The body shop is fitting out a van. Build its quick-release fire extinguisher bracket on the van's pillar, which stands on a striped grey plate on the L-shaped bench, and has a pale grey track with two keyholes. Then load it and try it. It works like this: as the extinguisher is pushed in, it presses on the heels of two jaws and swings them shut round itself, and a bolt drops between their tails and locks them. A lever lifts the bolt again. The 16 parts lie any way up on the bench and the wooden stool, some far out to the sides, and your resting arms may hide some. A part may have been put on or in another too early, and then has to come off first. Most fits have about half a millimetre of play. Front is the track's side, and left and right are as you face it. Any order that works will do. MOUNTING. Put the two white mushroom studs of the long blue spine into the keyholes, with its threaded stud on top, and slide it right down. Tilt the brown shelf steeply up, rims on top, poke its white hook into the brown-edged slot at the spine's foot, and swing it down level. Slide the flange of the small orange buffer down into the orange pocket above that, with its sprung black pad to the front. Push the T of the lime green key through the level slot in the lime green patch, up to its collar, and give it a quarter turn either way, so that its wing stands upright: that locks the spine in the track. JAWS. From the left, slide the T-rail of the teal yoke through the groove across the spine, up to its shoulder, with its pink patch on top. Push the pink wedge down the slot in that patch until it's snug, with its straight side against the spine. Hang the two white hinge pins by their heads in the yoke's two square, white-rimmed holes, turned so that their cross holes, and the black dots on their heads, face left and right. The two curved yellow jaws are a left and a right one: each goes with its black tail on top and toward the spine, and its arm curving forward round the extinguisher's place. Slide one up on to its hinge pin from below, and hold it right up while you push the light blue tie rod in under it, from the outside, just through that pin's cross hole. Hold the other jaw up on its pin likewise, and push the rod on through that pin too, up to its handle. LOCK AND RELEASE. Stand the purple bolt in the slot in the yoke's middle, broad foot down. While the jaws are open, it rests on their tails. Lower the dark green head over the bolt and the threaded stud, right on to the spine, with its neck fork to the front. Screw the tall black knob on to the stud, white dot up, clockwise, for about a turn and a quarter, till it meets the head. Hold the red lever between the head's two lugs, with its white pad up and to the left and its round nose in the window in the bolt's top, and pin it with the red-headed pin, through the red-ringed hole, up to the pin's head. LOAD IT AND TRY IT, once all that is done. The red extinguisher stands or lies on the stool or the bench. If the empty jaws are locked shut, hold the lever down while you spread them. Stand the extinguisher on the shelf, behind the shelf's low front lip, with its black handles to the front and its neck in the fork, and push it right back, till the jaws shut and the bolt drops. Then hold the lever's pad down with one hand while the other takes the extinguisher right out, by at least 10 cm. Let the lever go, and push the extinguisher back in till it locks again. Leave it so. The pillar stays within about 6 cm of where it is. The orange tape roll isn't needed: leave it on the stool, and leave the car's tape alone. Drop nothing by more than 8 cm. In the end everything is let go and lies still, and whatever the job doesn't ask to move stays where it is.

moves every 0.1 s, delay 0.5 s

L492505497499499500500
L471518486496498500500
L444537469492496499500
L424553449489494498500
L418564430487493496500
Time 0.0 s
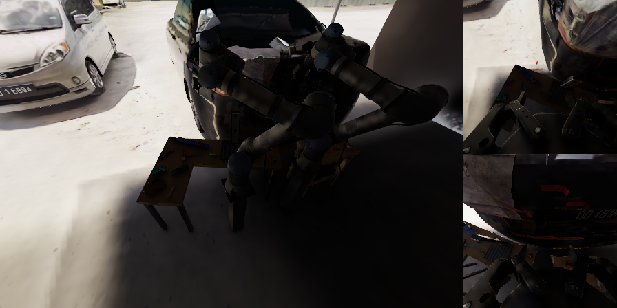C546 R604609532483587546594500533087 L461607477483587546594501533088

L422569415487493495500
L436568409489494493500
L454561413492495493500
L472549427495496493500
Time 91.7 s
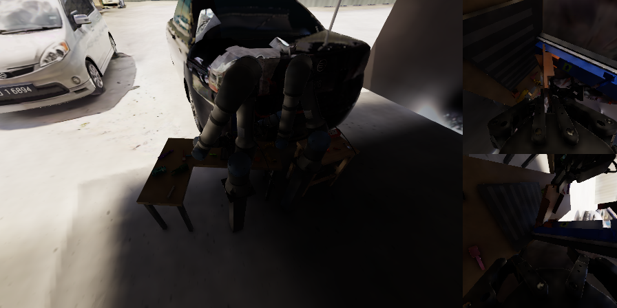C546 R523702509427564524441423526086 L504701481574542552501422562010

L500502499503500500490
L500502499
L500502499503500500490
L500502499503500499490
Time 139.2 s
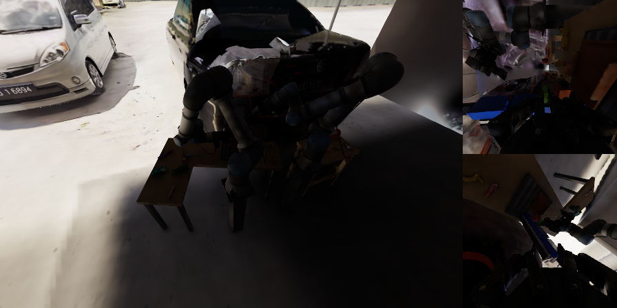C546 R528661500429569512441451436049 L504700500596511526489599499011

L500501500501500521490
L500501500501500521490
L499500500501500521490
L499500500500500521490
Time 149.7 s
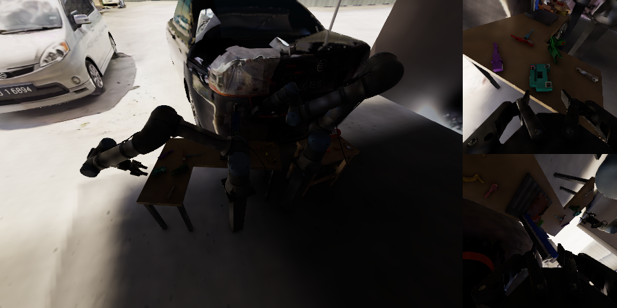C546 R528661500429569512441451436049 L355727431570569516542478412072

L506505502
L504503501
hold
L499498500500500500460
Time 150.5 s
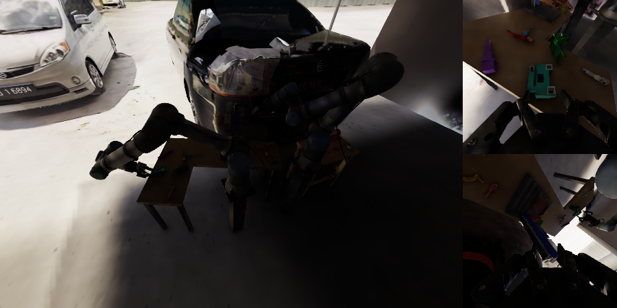C546 R528661500429569512441451436049 L361733433570570517542479412072

L500500500500500500460
L500500500500500500460
hold
hold
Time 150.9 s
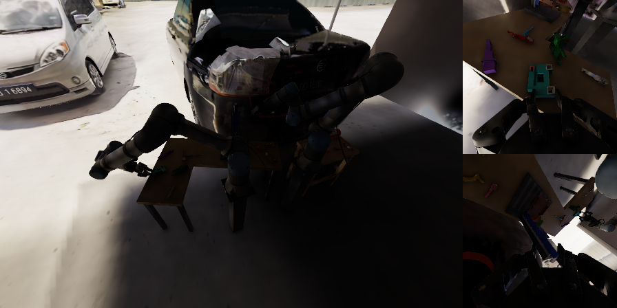C546 R528661500429569512441451436049 L361732433570570517542479412046

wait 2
L500488500
L500476500
L500466500
L499465500
L499477500
L499489500
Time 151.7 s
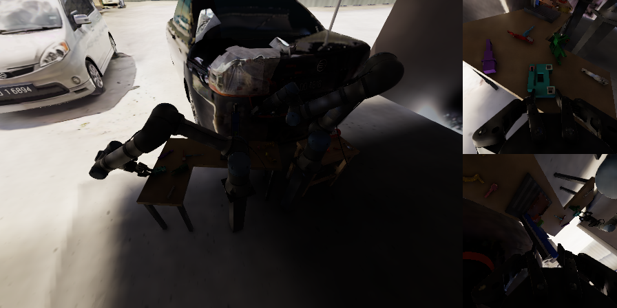C546 R528661500429569512441451436049 L361732433570570517542478412046

hold
hold
L505495510500501501490
L521482536501504501490
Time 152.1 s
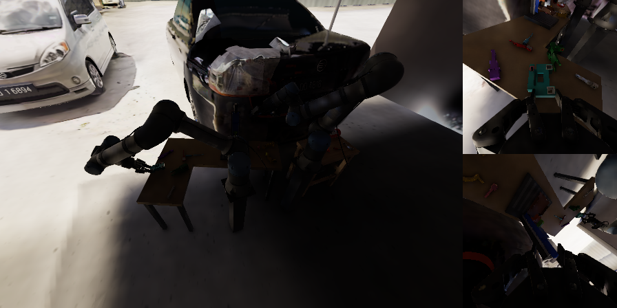C546 R528661500429569512441451436049 L361722433570570517542478412046

L546464571503508502490
L576448600505512502490
L606440614507514503490
L577460575505510502490
L594460569505511502490
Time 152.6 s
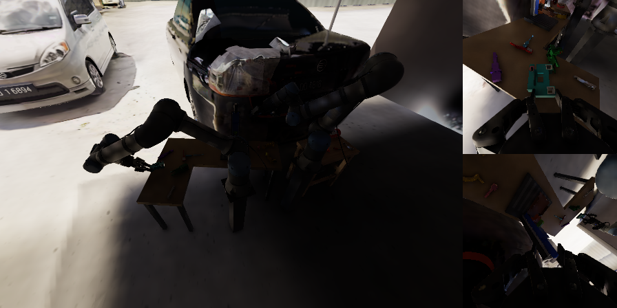C546 R528661500429569512441451436049 L362719435570570516542479412046

L618458567506513501490
L607463558505512501490
L607469541506511500490
L615473530506512500490
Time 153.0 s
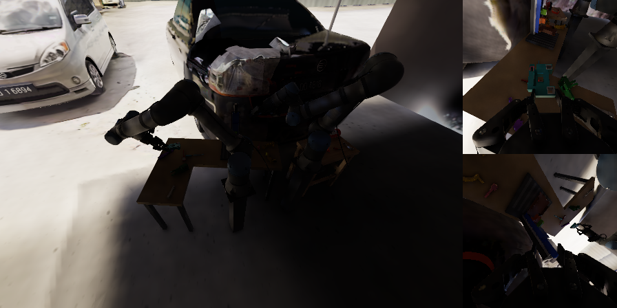C546 R528661500429569512441451436049 L390702469570571511529485405046

L604476526505510499490
L585482512504508500490
L573487505503507499490
L575487503503508499490
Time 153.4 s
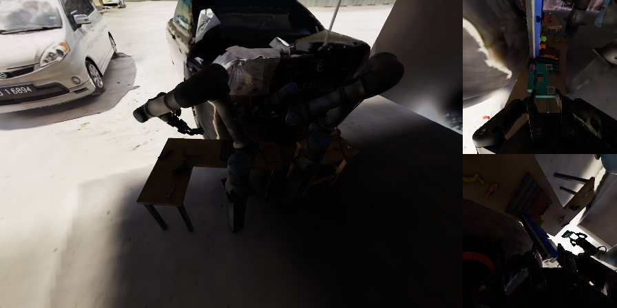C546 R528661500429569512441451436049 L426688491570572505516492402046

L532495500501503500490
L508500499
hold
hold
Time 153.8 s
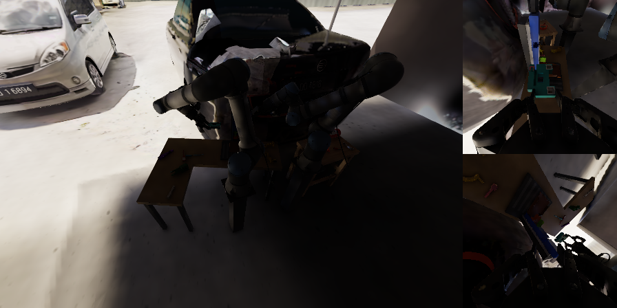C546 R528661500429569512441451436049 L461680499571571501504498400046

hold
L501501500
L503501500
L504501501
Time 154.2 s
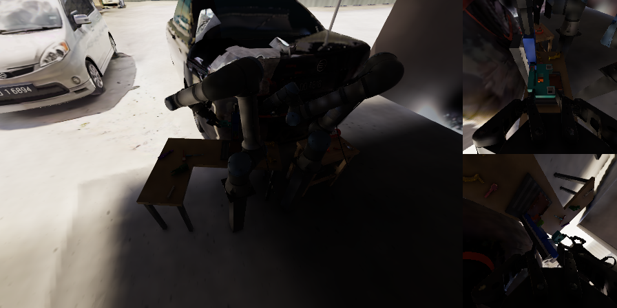C546 R528661500429569512441451436049 L475678499571571499499500400046

L503500501
hold
hold
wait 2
L501500500
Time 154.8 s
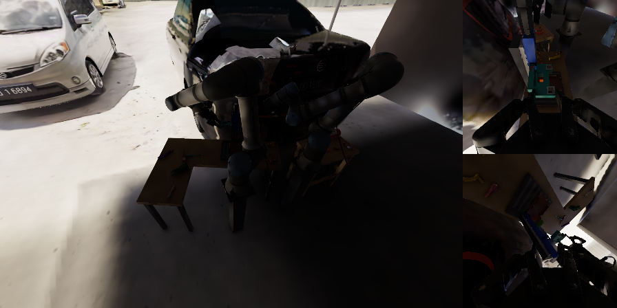C546 R528661500429569512441451436049 L475678499571571499499500400046

L502500500
L502500500
L502500500
L502500500
L502500500
L502500500
L502500500
L502500500
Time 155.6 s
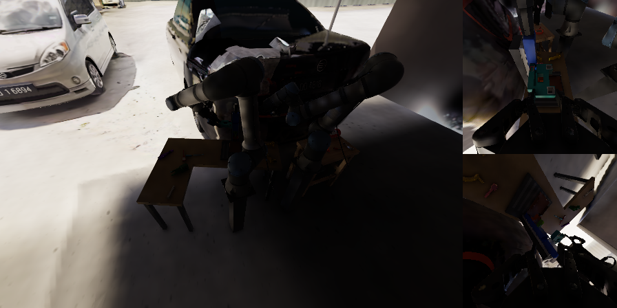C546 R528661500429569512441451436049 L476678499571571499499500400046

L502500500
L502500500
L503500500
L502500500
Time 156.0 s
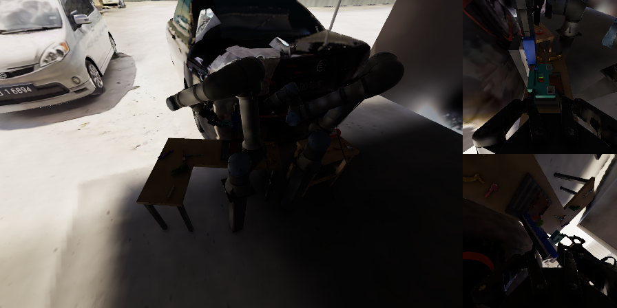C546 R528661500429569512441451436049 L477678499571571499499500400046

L502500500
L502500500
L503500500
L502500500
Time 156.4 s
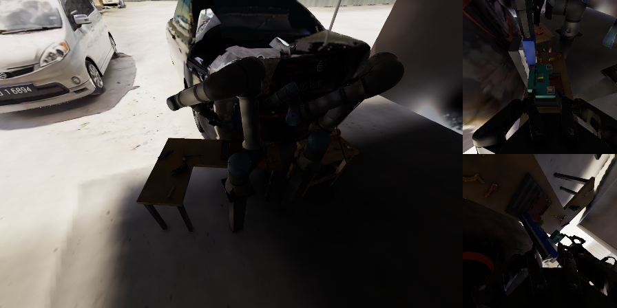C546 R528661500429569512441451436049 L478678499571571499499500400046

L502500500
L502501500
L503501500
L503500500
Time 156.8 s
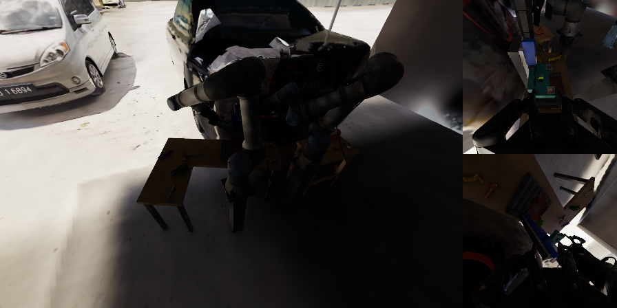C546 R528661500429569512441451436049 L478678499571571499499500400046

L503500499
L503500499501500500490
L502500500
L502500500501499500490
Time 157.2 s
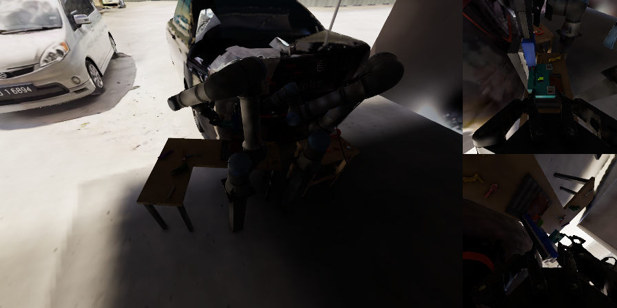C546 R528661500429569512441451436049 L479678499571571499499500400046

L502500500500498500490
L503500500
L502500500
L502500500
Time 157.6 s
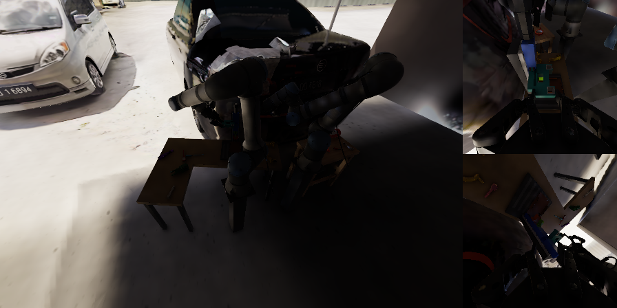C546 R528661500429569512441451436049 L481678499571571500499501400046

L502500500
L503500500
hold
L502500500
